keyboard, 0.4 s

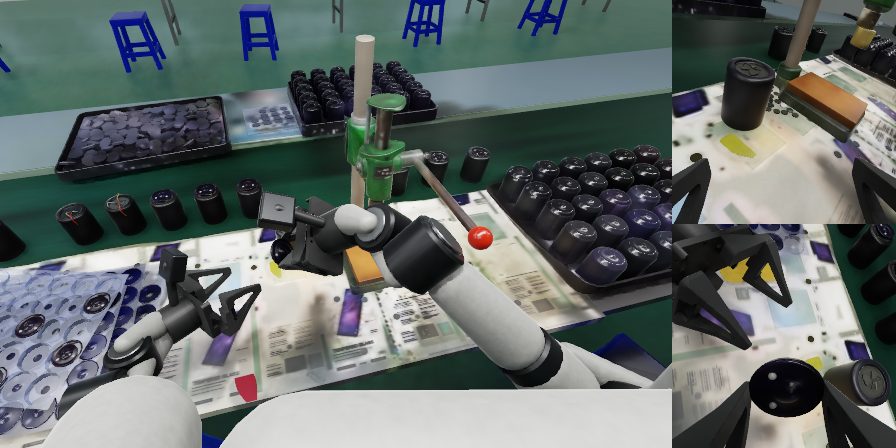R -77 400 331, -72 66 21, 2 -29 96, 44. L -170 485 334, 65 17 74, 75 -30 -59, 89. Base. Camera 583, 0 72 70, 100 0 0

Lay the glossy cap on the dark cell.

R> d1 r4 w20 k6 e3 l17 x7 L> d8 f14 w15 i8 q8 j12
